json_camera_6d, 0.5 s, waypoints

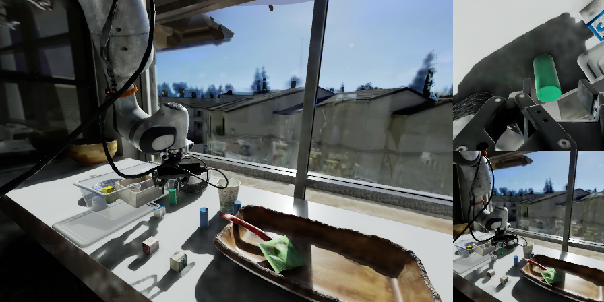R -215 153 768, -18 83 52, -92 4 -38, 56. Camera 389, 2 -98 -22
{"arm": {"position": [-0.215, 0.153, 0.768], "rotation": [0.339, 0.550, -0.764, -0.924, 0.043, -0.379], "gripper": 0.056}}

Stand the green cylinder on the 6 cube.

{"arm": {"position": [-0.217, 0.172, 0.785], "rotation": [0.336, 0.559, -0.758, -0.928, 0.056, -0.369], "gripper": 0.056}}
